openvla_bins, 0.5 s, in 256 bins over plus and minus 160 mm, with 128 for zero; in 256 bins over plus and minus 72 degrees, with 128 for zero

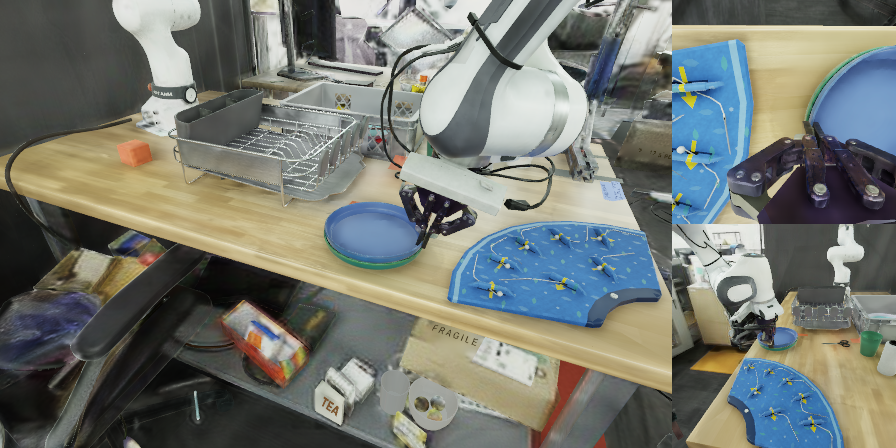R 152 26 659, -18 78 60, -88 -40 26, 5. Camera 414, 2 -84 -54

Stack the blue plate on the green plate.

128 128 128 127 128 128 61
